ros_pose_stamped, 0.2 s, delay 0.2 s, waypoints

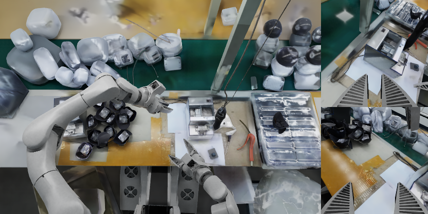R 354 -84 114, 64 45 -62, 71 -66 25, 97. L 531 -26 211, 17 -56 -81, -82 -54 20, 29. Camera 73 -6 1263, 40 2 -92, 5 -100 0
right_pose: {position: {x: 0.3543, y: -0.0841, z: 0.1141}, orientation: {x: -0.804, y: -0.406, z: -0.430, w: 0.063}}
right_gripper: {position: 0.0966}
left_pose: {position: {x: 0.5310, y: -0.0260, z: 0.2115}, orientation: {x: 0.852, y: -0.425, z: 0.210, w: 0.221}}
left_gripper: {position: 0.0290}

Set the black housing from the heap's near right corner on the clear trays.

right_pose: {position: {x: 0.3541, y: -0.0232, z: 0.1137}, orientation: {x: -0.779, y: -0.446, z: -0.435, w: 0.070}}
right_gripper: {position: 0.0972}
left_pose: {position: {x: 0.5312, y: -0.0262, z: 0.2116}, orientation: {x: 0.851, y: -0.427, z: 0.211, w: 0.221}}
left_gripper: {position: 0.0308}
